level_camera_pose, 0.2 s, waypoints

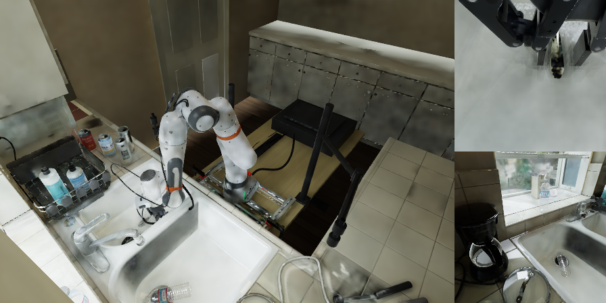R -348 1181 807, 0 100 1, -91 0 42, 36. Camera 1001, 0 66 75, 100 0 0
R413795452500600501409500542036

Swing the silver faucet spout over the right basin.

R413795452500600501410500543035
